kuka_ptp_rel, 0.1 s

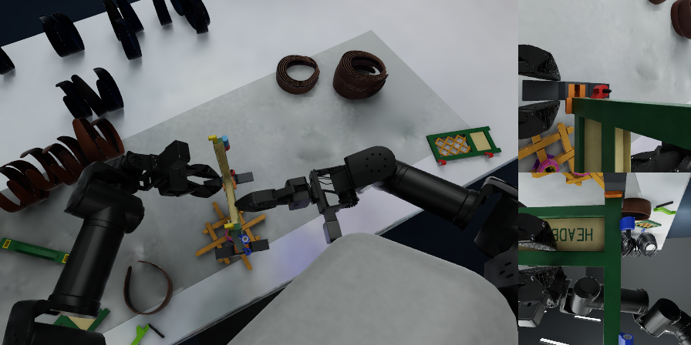R joints -14 -45 37 -88 68 -47 -28, 368 -30 170, 26 97 0, 0 0 100, 20. L joints -50 23 -58 -63 6 6 -70, 480 -7 78, -16 -69 -71, -97 24 -1, 26. Camera 165 21 872, 34 -17 -93, -44 -90 0

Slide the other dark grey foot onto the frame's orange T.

R: GRIP(0.0)
L: PTP_REL {A1 -0.09, A2 -0.12, A3 -0.02, A4 0.21, A5 -0.06, A6 -0.09, A7 0.00}
L: GRIP(0.0)
